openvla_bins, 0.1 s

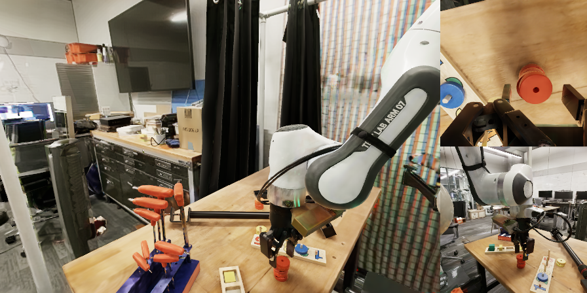R 160 289 555, 3 97 24, -84 15 -53, 56. Camera 475, -3 -97 -24

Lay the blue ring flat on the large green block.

132 117 129 128 128 128 175
